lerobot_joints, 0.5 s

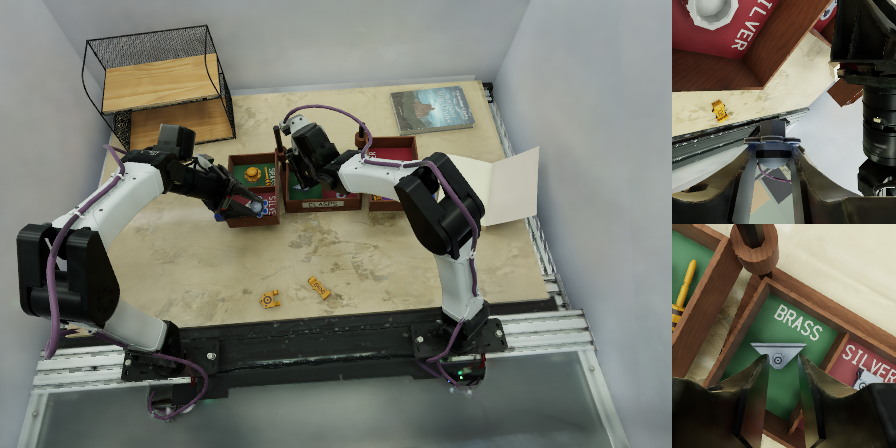R joints 38 115 77 -3 8 6, 418 5 75, 65 36 -67, 48 -88 0, 26. L joints -12 90 64 -43 37 -60, 287 114 157, 15 -66 -74, 60 -54 59, 27. Camera -166 -35 902, 47 -3 -88, -8 -100 -1
{"right_j1.pos": 38.5, "right_j2.pos": 114.9, "right_j3.pos": 77.0, "right_j4.pos": -3.2, "right_j5.pos": 7.7, "right_j6.pos": 5.5, "right_grip.pos": 29, "left_j1.pos": -11.6, "left_j2.pos": 90.1, "left_j3.pos": 64.5, "left_j4.pos": -43.0, "left_j5.pos": 37.2, "left_j6.pos": -59.7, "left_grip.pos": 31}

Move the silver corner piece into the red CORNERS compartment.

{"right_j1.pos": 38.5, "right_j2.pos": 114.9, "right_j3.pos": 77.0, "right_j4.pos": -3.2, "right_j5.pos": 7.7, "right_j6.pos": 5.6, "right_grip.pos": 29, "left_j1.pos": -11.4, "left_j2.pos": 96.1, "left_j3.pos": 74.1, "left_j4.pos": -54.0, "left_j5.pos": 26.2, "left_j6.pos": -79.8, "left_grip.pos": 0}
